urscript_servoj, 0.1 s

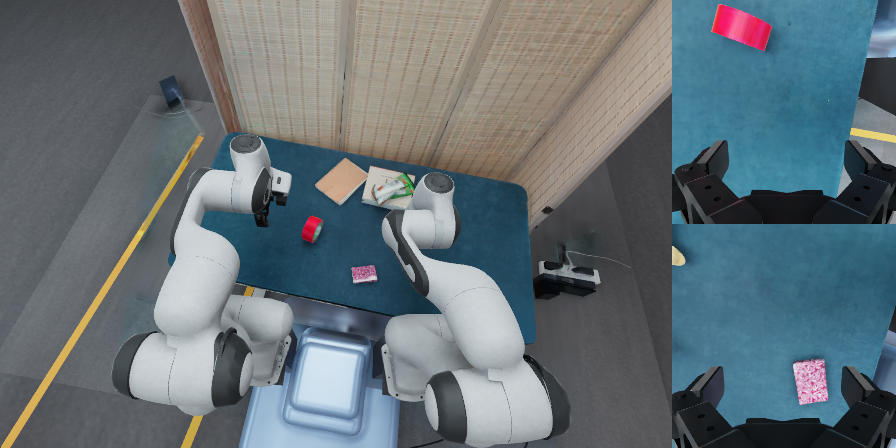R joints 5 -42 3 -162 2 122 48, 318 -203 261, 4 0 -100, -100 -5 -4, 85. L joints -1 -41 1 -153 1 112 45, 334 253 314, 1 1 -100, -100 0 -1, 85. Camera -169 12 1244, 46 2 -89, 9 -100 2
servoj([0.0808, -0.7358, 0.0587, -2.8225, 0.0431, 2.1236, 0.8439]) # right
rq_move(0) # right
servoj([-0.0150, -0.7173, 0.0143, -2.6653, 0.0156, 1.9632, 0.7806]) # left
rq_move(0) # left

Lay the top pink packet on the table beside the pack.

servoj([0.1123, -0.7113, 0.0932, -2.8672, 0.0622, 2.1852, 0.8790]) # right
